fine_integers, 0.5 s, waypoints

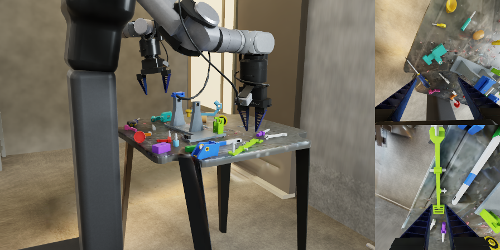R 429 -231 59, -1 0 -100, -57 82 0, 31. L 254 261 140, 12 -10 -99, 59 -79 15, 103. Camera -218 -1180 325, 39 90 -22, 92 -40 0
42917,-23080,5887,9398,-29891,8,3096,25404,26066,13962,28541,9572,1228,10340

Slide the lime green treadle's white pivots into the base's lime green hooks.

42951,-22961,1417,9382,-29910,9,2984,25398,26084,13957,28526,9586,1224,10340
